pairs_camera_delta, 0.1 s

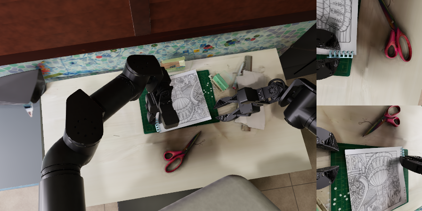R 230 28 1030, -64 28 72, -16 -96 23, 31. L -5 64 1014, -5 56 83, -95 23 -21, 15. Camera 1022, 0 -23 -97

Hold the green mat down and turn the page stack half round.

R: position x=+0 y=+1 z=+2 rotation rx=-0.1 ry=+0.3 rz=+0.1 grip=-1 | L: position x=+1 y=+0 z=+0 rotation rx=-0.1 ry=+0.0 rz=+0.0 grip=-15
